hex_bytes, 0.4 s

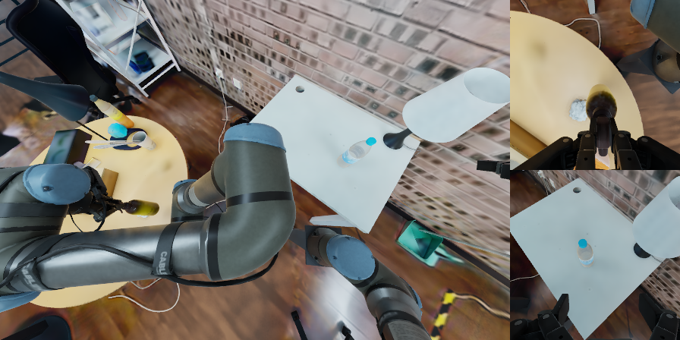R 514 328 124, -9 87 49, 99 0 17, 87. L -505 513 54, 0 100 1, 66 1 -75, 17. Camera 761, -4 95 32, 100 5 0

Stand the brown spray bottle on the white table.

800800800800800800018D9F8A77B8800800800EEB
